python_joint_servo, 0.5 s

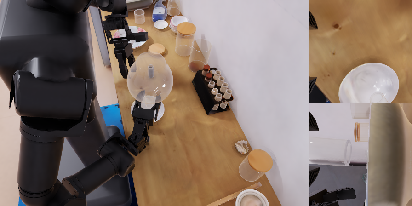R joints 21 -24 29 -100 175 25 -30, 259 45 147, 42 91 -1, -91 42 -3, 52. L joints 33 61 9 -139 85 67 16, 197 199 115, 12 -44 -89, -48 -81 34, 68. Camera 141 -545 935, 13 56 -82, 97 -22 0
right.servo_j([0.374, -0.413, 0.505, -1.751, 3.059, 0.443, -0.517])
right.gripper.move(0.052)
left.servo_j([0.576, 1.061, 0.164, -2.433, 1.488, 1.171, 0.283])
left.gripper.move(0.068)

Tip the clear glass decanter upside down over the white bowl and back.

right.servo_j([0.347, -0.443, 0.545, -1.730, 3.088, 0.494, -0.458])
right.gripper.move(0.012)
left.servo_j([0.577, 1.062, 0.163, -2.433, 1.489, 1.169, 0.283])
left.gripper.move(0.067)
